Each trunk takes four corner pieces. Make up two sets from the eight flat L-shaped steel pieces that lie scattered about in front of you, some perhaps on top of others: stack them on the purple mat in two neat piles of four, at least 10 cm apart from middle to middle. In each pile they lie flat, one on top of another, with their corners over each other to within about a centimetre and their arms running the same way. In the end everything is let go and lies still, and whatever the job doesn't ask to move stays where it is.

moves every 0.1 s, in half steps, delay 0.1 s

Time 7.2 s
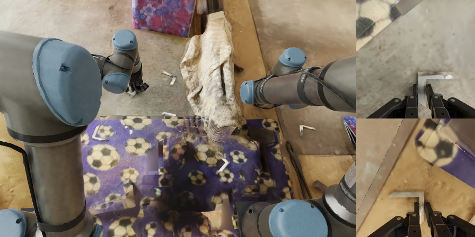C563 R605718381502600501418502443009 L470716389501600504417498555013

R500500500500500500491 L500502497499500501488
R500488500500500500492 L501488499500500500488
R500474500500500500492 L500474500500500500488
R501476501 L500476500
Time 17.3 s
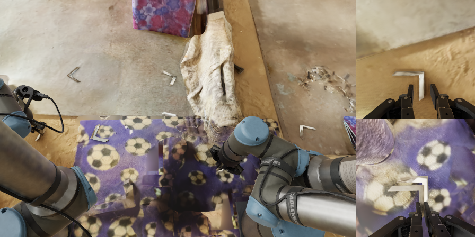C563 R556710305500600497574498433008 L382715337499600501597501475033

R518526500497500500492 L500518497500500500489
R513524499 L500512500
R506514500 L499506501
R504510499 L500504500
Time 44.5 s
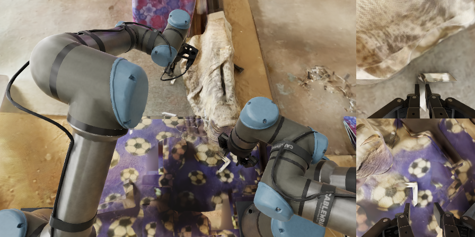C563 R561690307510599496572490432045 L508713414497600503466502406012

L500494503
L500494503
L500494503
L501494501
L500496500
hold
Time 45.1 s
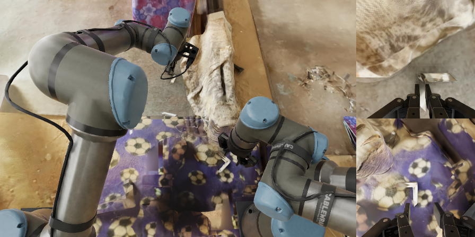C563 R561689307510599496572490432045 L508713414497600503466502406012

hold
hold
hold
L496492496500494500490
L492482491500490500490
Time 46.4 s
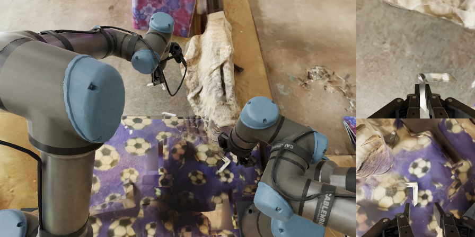C563 R561689307510599496572490432045 L485705387493600497568503426012

L420496405501392504490
L423496405501392504490
L423496405503392506490
L423498405503392506490
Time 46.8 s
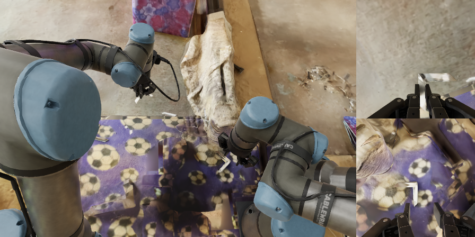C563 R561689307510599496572490432045 L472704372493600494597505478012

L423500405503392506490
L423502405503392506490
L421504407505392506490
L421506407507392507490
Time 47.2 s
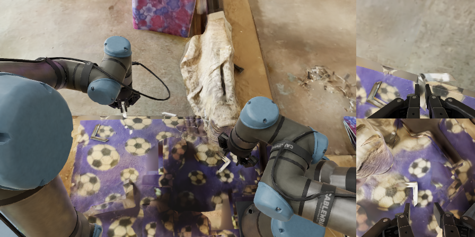C563 R561689307510599496572490432045 L458705355494599491588509546012

L423510408507394507490
L424512407504394507490
L436516420504408507490
L445518433504422504490
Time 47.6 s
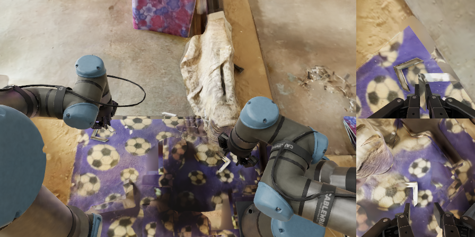C563 R561689307510599496572490432045 L443707337495600491535510593012

L465522459503454503490
L479522473501476501490
L493520490
L497518494
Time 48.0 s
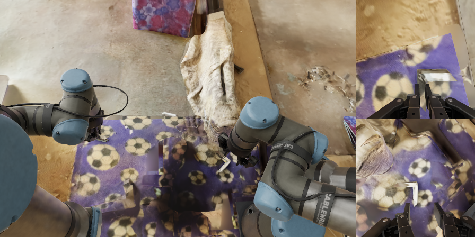C563 R561689307510599496572490432045 L439710332495600492520509598012

L499512499
L499508499
L500504497500500500532
L501504499500500500532
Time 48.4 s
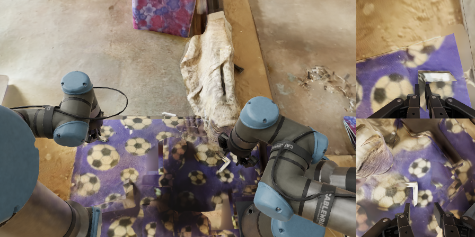C563 R561689307510599496572490432045 L439711332495600492520509598012

L501502499500500500532
L501502499499500499522
L500502500499500499510
hold
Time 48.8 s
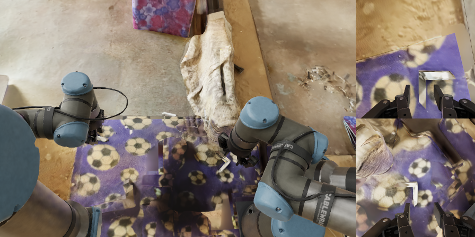C563 R561689307510599496572490432045 L439712332496600492520509598045

hold
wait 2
L500488500
L500476500
L500446500
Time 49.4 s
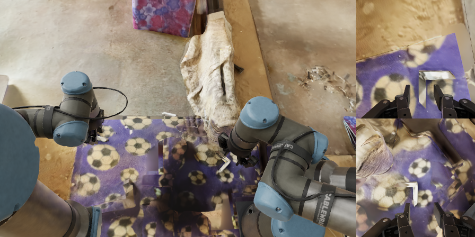C563 R561689307510599496572490432045 L439709332496600491520509598045

L500424500
L500406500
L500406500
L499430501
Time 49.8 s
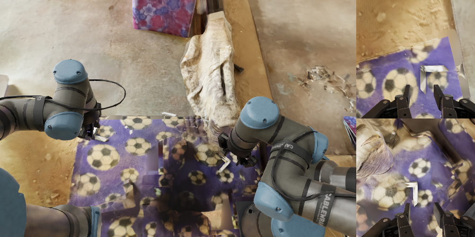C563 R561689307510599496572490432045 L439693332496600491520509598045

L499452501
L500480500
L501490501
hold
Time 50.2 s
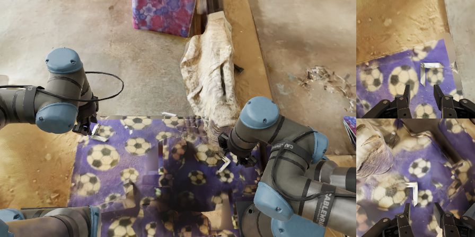C563 R561689307510599496572490432045 L439689332496600492520509598045

hold
hold
hold
hold
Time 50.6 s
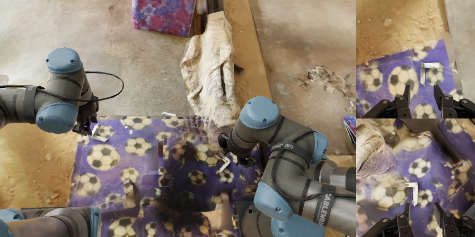C563 R561689307510599496572490432045 L439689332496600492520509598045

hold
hold
hold
hold
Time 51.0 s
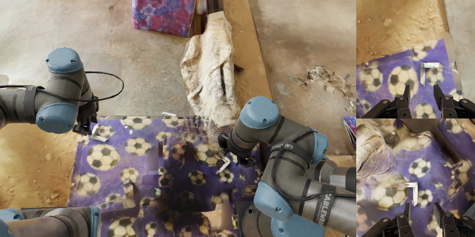C563 R561689307510599496572490432045 L439689332496600492520509598045

hold
hold
hold
hold
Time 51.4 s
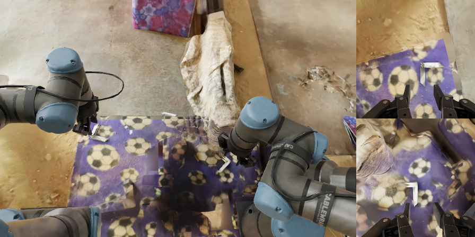C563 R561689307510599496572490432045 L439689332496600492520509598045

done
